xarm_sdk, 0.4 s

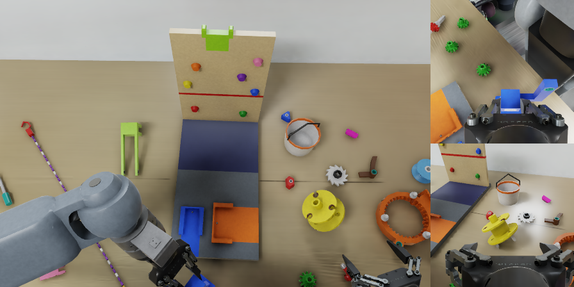R 294 -316 128, 77 25 -58, 29 -96 -3, 103. L 221 46 120, -31 -40 -86, -80 60 1, 32. Camera 152 1 913, 45 0 -90, 0 -100 0
right.set_servo_cartesian([294.4, -315.6, 128.0, -176.7, -54.2, 14.1])
right.set_gripper_position(850)
left.set_servo_cartesian([221.0, 46.5, 120.0, 179.3, -30.5, -126.8])
left.set_gripper_position(263)

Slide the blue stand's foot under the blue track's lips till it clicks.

left.set_servo_cartesian([222.6, 47.3, 138.3, 179.7, -29.9, -127.1])
left.set_gripper_position(0)
